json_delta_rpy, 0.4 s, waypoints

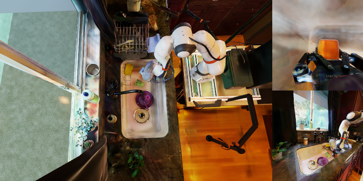R 433 -43 -183, -15 -34 -93, -10 94 -33, 68. Camera 569 446 1233, 0 -22 -98, -100 0 0

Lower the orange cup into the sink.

{"arm": {"position": {"x": -1.0, "y": -0.4, "z": 0.8}, "grip": 0.96}}
